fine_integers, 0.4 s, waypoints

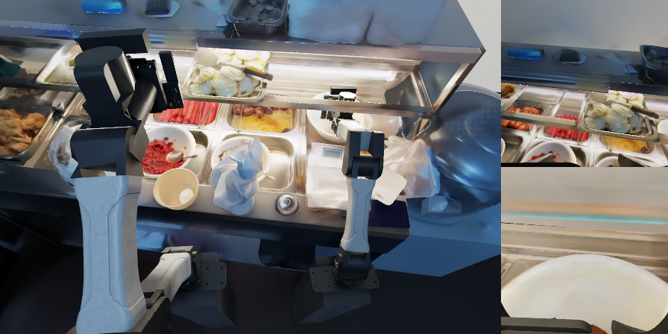R 671 -326 -15, 92 -10 -37, -11 -99 1, 65. L 286 225 472, 98 0 -21, 0 -100 2, 74. Camera -164 47 842, 55 -1 -83, -4 -100 -2
67123,-32569,-1526,25447,-1286,17177,6534,28553,22458,47188,24270,244,19660,7400

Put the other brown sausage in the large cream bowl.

68146,-32614,6401,20545,-865,22318,6552,28542,22446,47198,24249,231,19674,7400
